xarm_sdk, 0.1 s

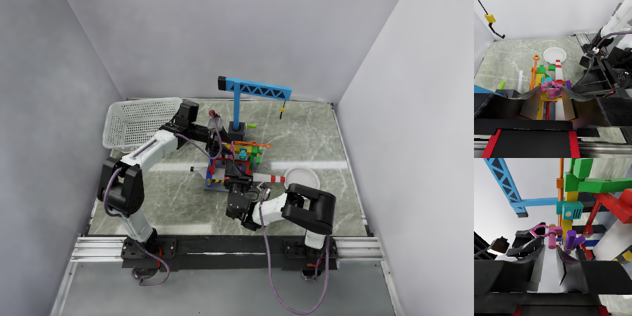R 272 2 188, 99 -12 1, 2 7 -100, 25. L 328 3 220, -13 -97 -21, -99 13 1, 45. Camera -150 -2 952, 50 -2 -86, 0 -100 2
right.set_servo_cartesian([272.2, 2.1, 187.8, -89.6, 4.0, -96.8])
right.set_gripper_position(248)
left.set_servo_cartesian([327.6, 3.1, 220.5, 177.7, -77.7, -95.3])
left.set_gripper_position(439)

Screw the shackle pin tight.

right.set_servo_cartesian([260.8, 3.4, 188.5, -90.0, -5.0, -97.3])
right.set_gripper_position(240)
left.set_servo_cartesian([327.7, 3.4, 220.2, 177.8, -77.7, -95.3])
left.set_gripper_position(0)
